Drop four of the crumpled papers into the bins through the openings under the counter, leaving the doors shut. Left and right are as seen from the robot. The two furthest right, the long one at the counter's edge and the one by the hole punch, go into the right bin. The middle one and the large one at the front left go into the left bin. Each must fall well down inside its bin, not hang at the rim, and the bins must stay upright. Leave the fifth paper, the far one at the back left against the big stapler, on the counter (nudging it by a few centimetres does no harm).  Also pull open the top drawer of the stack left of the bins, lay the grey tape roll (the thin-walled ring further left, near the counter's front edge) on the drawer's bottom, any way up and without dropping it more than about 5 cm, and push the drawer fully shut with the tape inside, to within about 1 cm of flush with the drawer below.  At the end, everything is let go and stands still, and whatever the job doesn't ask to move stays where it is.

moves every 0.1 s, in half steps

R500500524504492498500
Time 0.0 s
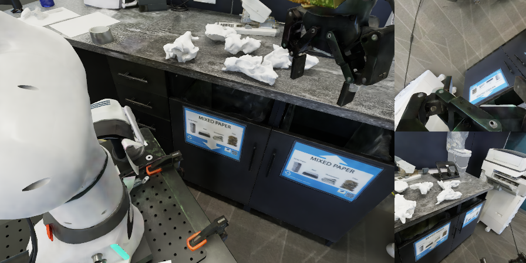C545 R546553324515599494460511591088e426464287

R499498545507482498500
R499496596515464495500
R499494637521448492500
R498496669528434490500
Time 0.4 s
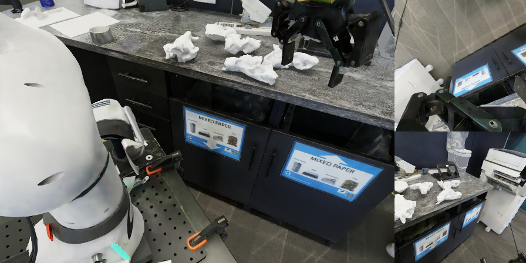C545 R545552338518598503445507583088e428464285

R498496683529428489500
R500498687531424490500
R502498688531422490500
R504496688531422490500
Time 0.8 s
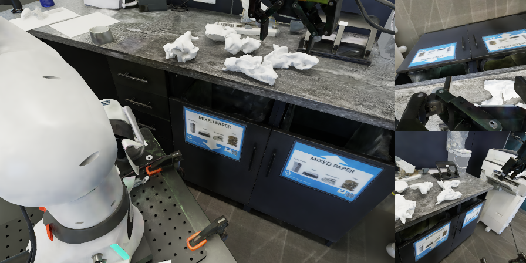C545 R543552366518595525418500558088e438462282

R510492691531422490500
R514490683528426490500
R519492677526430489500
R522494642519446491500
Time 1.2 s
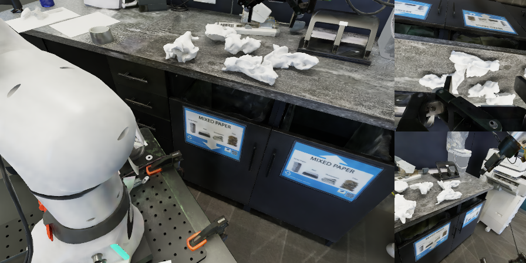C545 R541550391509589545403498524088e452459285

R523496611514460491500
R524496568508476494500
R522494539505486494500
R519492520504492496500
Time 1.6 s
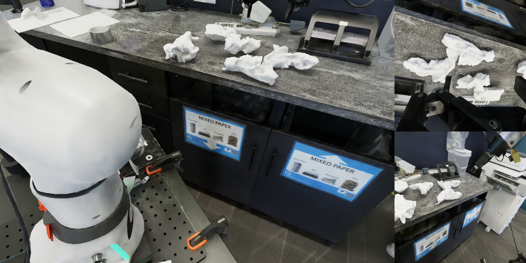C545 R542551401505587549401499512088e459458292

R515492511503496497500
R512492511
R510492509
R509494508
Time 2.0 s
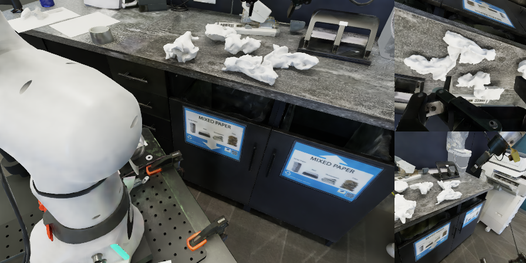C545 R543550402505587549401500511088e460458292

R507498507
R504500504
hold
hold
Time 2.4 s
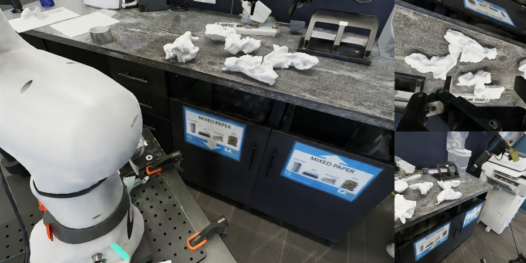C545 R544550403505587550401500510088e460458293

hold
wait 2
R510514504500488500500
R523530507500476500500
R547562516497454500500
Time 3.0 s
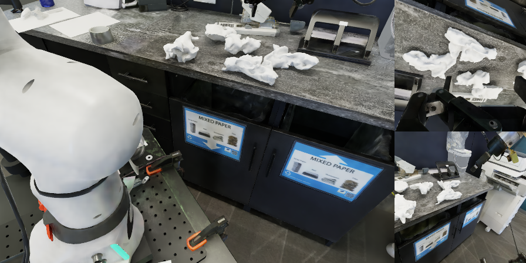C545 R545552403502586551400501503088e463458296

R568586524492438500500
R585602531489426501500
R595612538487420499500
R584596539489432498500
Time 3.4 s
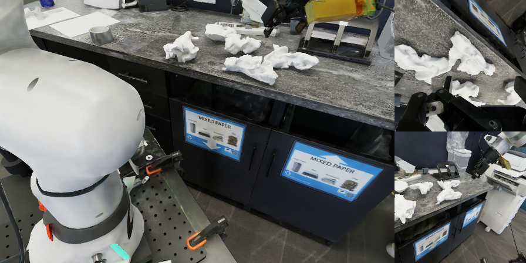C545 R555565405486587547405502469088e473461313

R568582535490446499500
R544552523493466502500
R523522510496480504500
R510502501499490504500
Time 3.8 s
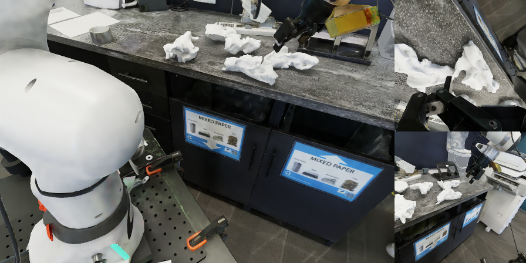C545 R562574410481590540412502453088e480467329

R501490496500496506500
R497488492500498506500
R494492489500498508500
R495494490
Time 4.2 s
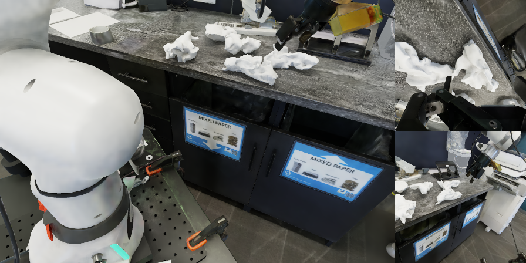C545 R563573409479589540413501451088e481467330

R495498493
hold
R494502503
R496500504
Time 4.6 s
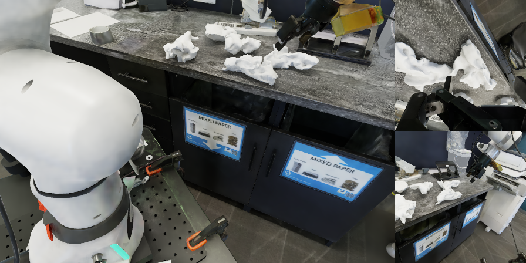C545 R562573409477589540413499451088e482467329

hold
hold
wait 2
R500518500507502504500
R499536504515502508500
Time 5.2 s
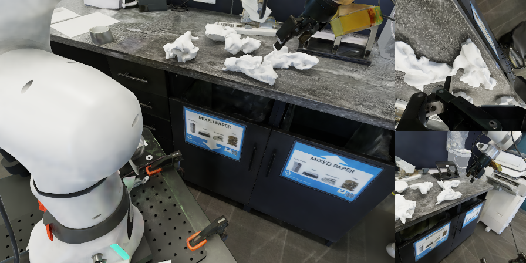C545 R562573409476588542413500451088e482468330

R493574510529502516500
R489606512541500521500
R485616516536500520500
R487612520529500516500
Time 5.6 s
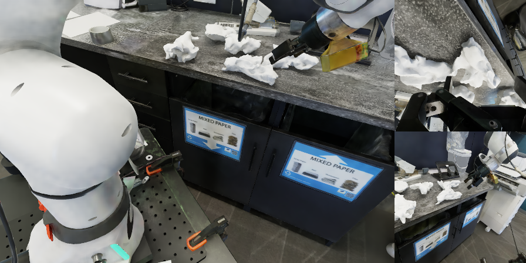C545 R561586411469576557412499452088e488472333

R482592532519498509500
R478574542513498506500
R479554546509498502500
R485544543
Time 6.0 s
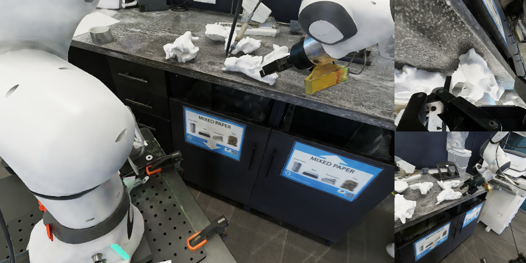C545 R556597417465570562413498452088e493477338

R494530527
R503520514
R510514504
R513510501
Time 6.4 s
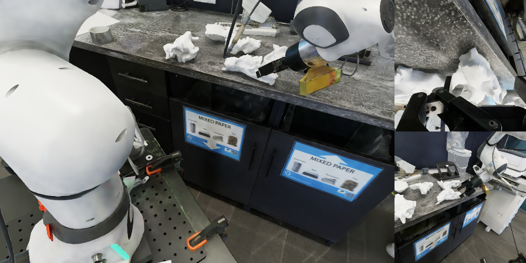C545 R555598419464569562413498451088e494479340

R511510499
R508510500
R508512500
R504510498
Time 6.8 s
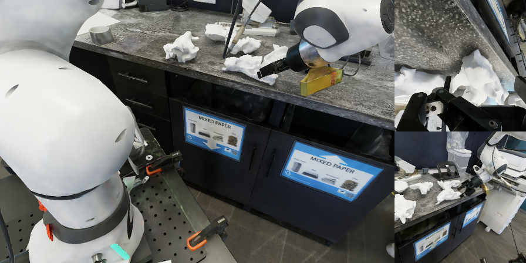C545 R556599419465570562413499451088e494479340

R501506501
hold
hold
hold
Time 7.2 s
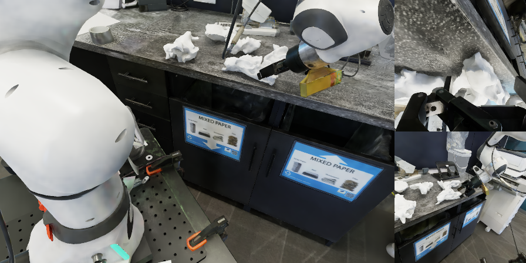C545 R556600419466570562412500452088e494479341

hold
hold
R499498499500500500460
R499500501500500500460
R499500501500500500460
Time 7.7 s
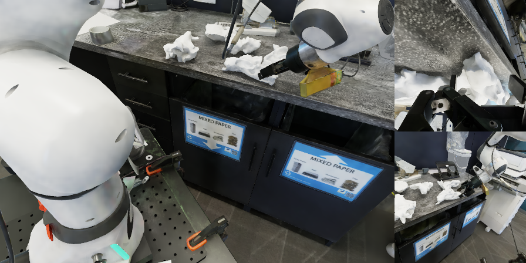C545 R556600419466570562412500452071e494479341

R499500501500500500460
R497502503500500500460
R497502503500500500460
R497504503500500500460
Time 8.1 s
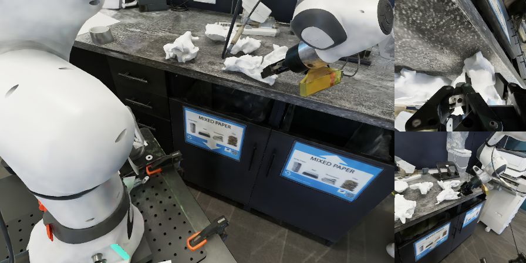C545 R556600420466570562412500452035e494479341

R497504503500500500463
R497476500500500500469
R499448499499500499471
R499424499499500499471
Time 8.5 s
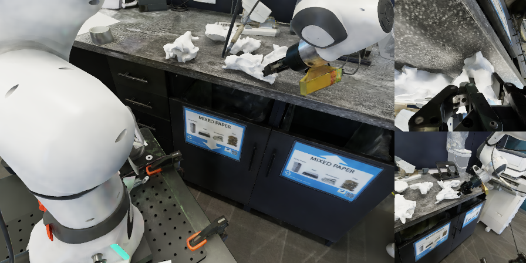C545 R557598421466570563412501452030e494479340

R496408496497500500471
R491426492
R487450488496500504490
R485476484495500506490
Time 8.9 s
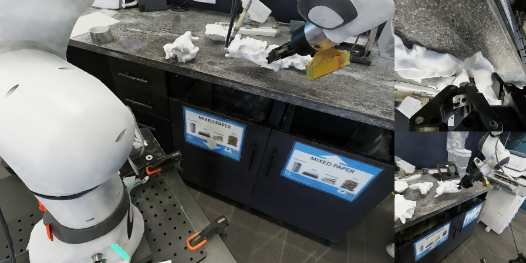C545 R558588422468570564412504452030e491475337

R482492481495500506490
R482498481493500507490
R482496481495500506490
R484494485495500506490
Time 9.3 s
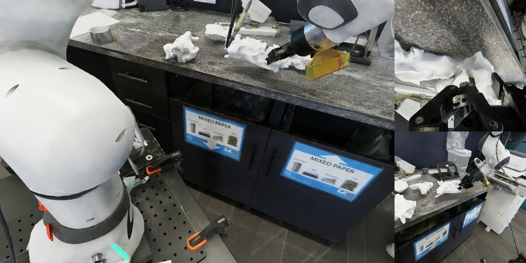C545 R557589421467571563412501452029e491475337

R487490488
R490490493
R494492497
R497496500
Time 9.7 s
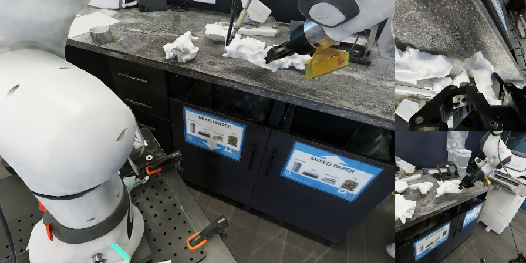C545 R556587420466571562412500452029e490474336

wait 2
R501504501
R504502501
R504502501
R504502501
R504502501
R504502501
R504502501
R510504480500506500490
R515504457499514499490
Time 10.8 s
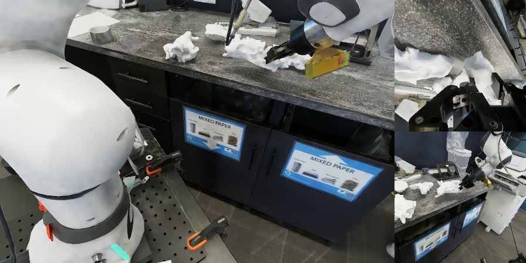C545 R556587419466571562412499453029e490473335

R527506411497528497490
R535504372496542499490
R539496341497554497490
R539490327497560497490
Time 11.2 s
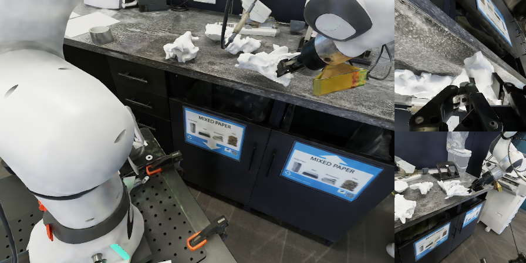C545 R563590401478574564405498469029e488470329

R537490320498564496490
R534490323497564497490
R538512331497560497490
R542534341497556497490
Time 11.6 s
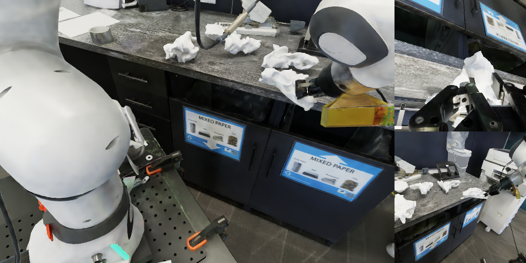C545 R571591374498576565400498499029e485465318

R549572366496546499490
R557602387494536497490
R554612420493522499490
R553616445491514498490
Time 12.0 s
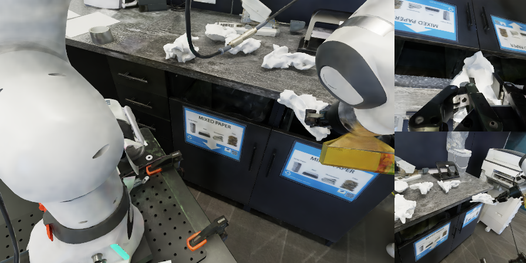C545 R576602357509576564402496517029e490467318

R552608469491506498490
R553598483494502497490
R564610498500502497490
R575628506506504497490
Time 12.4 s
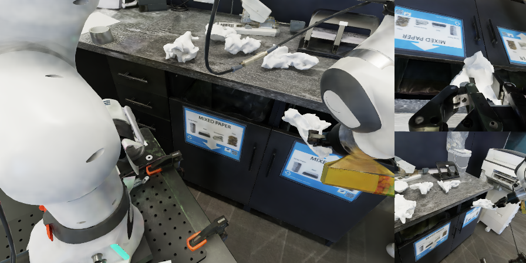C545 R582615354510578562402496520029e500475325

R588632534513504495490
R596630561520504493490
R596608593527504492490
R596584617531506490490
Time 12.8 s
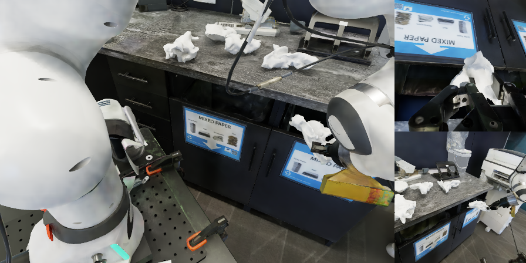C545 R592630364512572568403495523029e513490331

R592564630535506488490
R591550635536506487490
R591542635538506488490
R590542633538508488490
